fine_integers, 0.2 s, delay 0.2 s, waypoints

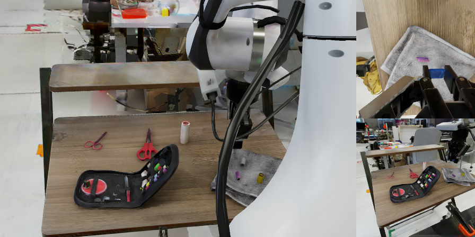R 551 -32 122, -3 0 -100, 100 -2 -3, 26. Camera -254 204 704, 83 -10 -54, -9 -99 5
55130,-3246,12216,-22314,-21844,277,2596

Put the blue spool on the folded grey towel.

56602,-8992,9013,-21836,-22570,9,0
